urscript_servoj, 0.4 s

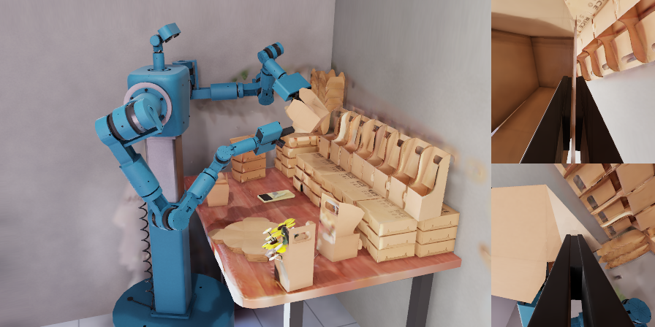R joints 114 -101 36 99 -40 -33 -5, 509 10 387, 81 56 16, -25 59 -77, 0. L joints -3 80 129 88 -56 -95 -19, 583 61 476, 67 -48 -56, 64 76 11, 2. Camera 512 -1778 896, -9 93 -34, 99 10 0
servoj([1.9959, -1.7613, 0.6255, 1.7208, -0.7064, -0.5765, -0.0839]) # right
rq_move(255) # right
servoj([-0.0532, 1.3953, 2.2433, 1.5406, -0.9850, -1.6615, -0.3247]) # left
rq_move(248) # left

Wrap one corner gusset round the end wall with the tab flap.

servoj([2.0154, -1.7743, 0.6255, 1.6855, -0.7175, -0.5731, -0.0770]) # right
rq_move(255) # left
